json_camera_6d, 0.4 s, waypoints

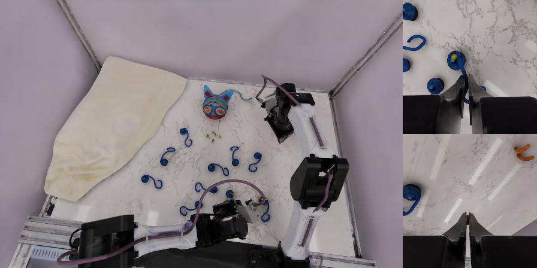R 310 20 860, 9 34 93, 92 -40 6, 3. L 100 253 796, 50 -25 83, 44 90 0, 5. Camera 864, 1 -44 -90
{"right": {"position": [0.310, 0.020, 0.860], "rotation": [-0.392, -0.850, 0.352, 0.915, -0.399, 0.056], "gripper": 0.003}, "left": {"position": [0.100, 0.253, 0.796], "rotation": [0.745, -0.366, -0.558, 0.441, 0.898, 0.000], "gripper": 0.005}}

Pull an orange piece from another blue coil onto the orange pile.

{"right": {"position": [0.371, -0.017, 0.901], "rotation": [-0.411, -0.868, 0.278, 0.901, -0.432, -0.019], "gripper": 0.000}, "left": {"position": [0.100, 0.253, 0.796], "rotation": [0.741, -0.374, -0.558, 0.447, 0.895, -0.006], "gripper": 0.000}}
